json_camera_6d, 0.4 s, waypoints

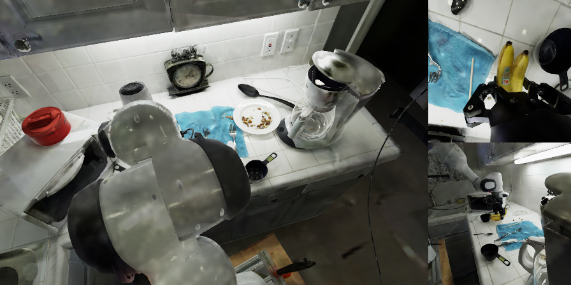R -220 42 917, 2 56 83, -85 45 -28, 66. Camera 817, -2 -56 -83
{"arm": {"position": [-0.220, 0.042, 0.917], "rotation": [0.528, 0.700, -0.481, -0.849, 0.447, -0.282], "gripper": 0.066}}

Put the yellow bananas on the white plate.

{"arm": {"position": [-0.221, 0.034, 0.904], "rotation": [0.528, 0.699, -0.482, -0.849, 0.445, -0.286], "gripper": 0.066}}
